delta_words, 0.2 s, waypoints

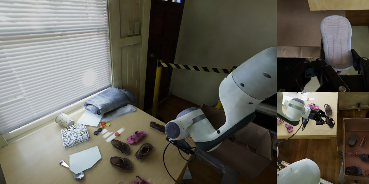R 344 617 596, 56 58 59, -73 1 69, 48. Camera 754, 2 52 85, 100 -3 0

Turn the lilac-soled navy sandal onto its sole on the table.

R left 17 down 7 ccw 3 close 40
